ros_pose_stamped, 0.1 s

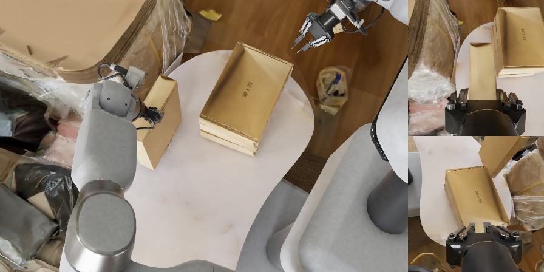R 287 -442 318, 32 34 -88, 94 -22 26, 18. L 538 -67 302, 2 -37 -93, -100 -9 1, 56. Camera 187 226 1352, 17 -28 -95, -85 -52 0
right_pose: {position: {x: 0.2867, y: -0.4424, z: 0.3182}, orientation: {x: -0.742, y: -0.626, z: -0.239, w: 0.026}}
right_gripper: {position: 0.0176}
left_pose: {position: {x: 0.5382, y: -0.0668, z: 0.3021}, orientation: {x: 0.726, y: -0.662, z: 0.135, w: 0.131}}
left_gripper: {position: 0.0560}

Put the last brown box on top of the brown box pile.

right_pose: {position: {x: 0.2867, y: -0.4423, z: 0.3182}, orientation: {x: -0.741, y: -0.626, z: -0.240, w: 0.026}}
right_gripper: {position: 0.0180}
left_pose: {position: {x: 0.5377, y: -0.0634, z: 0.3628}, orientation: {x: 0.708, y: -0.679, z: 0.155, w: 0.114}}
left_gripper: {position: 0.0152}
